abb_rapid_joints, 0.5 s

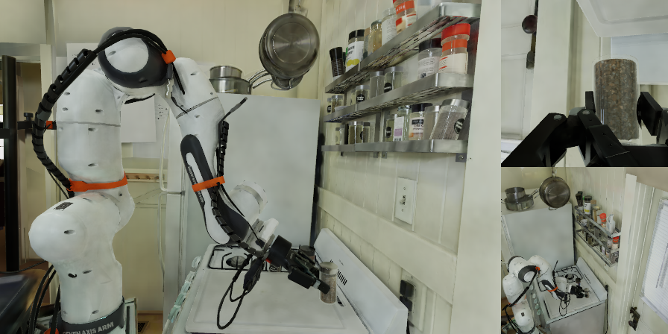R joints -20 -1 13 -152 -128 139 152, 514 -150 144, 65 -60 -46, 67 74 -2, 43. Camera 76 -599 473, 43 90 -8, 90 -43 5
MoveAbsJ [-19.6,-1.1,13.0,-151.6,-128.0,138.7,152.3], vmax, fine, tool0;
g_MoveTo 43.0;

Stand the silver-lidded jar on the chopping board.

MoveAbsJ [-18.9,7.9,13.7,-151.3,-134.1,132.3,161.2], vmax, fine, tool0;
g_MoveTo 29.8;
